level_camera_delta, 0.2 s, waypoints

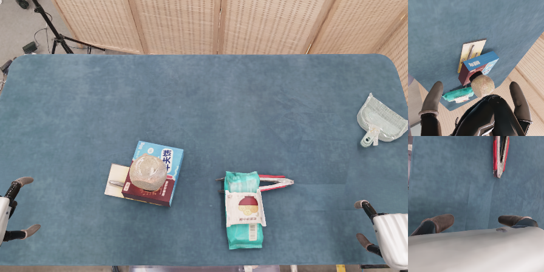R 377 680 63, -30 87 38, -13 -44 89, 61, tips -8 83 130, -21 135 144, -23 82 89, -39 73 79, -55 74 71. L -387 644 96, 56 71 43, -9 -46 88, 96, tips 29 66 138, 42 150 141, 34 79 81, 48 76 68, 58 78 49. Camera 831, 1 92 38, 100 -1 0

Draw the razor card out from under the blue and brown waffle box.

R457502502509481491499
